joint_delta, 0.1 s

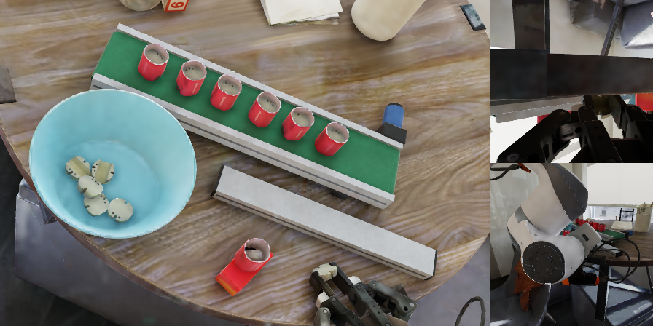R joints -16 15 -45 -128 92 102 -136, 478 -360 14, 88 33 -34, -35 94 0, 25. Camera 298 0 711, 40 -34 -85, -14 -94 31

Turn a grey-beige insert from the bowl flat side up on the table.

R499501500503500496501475
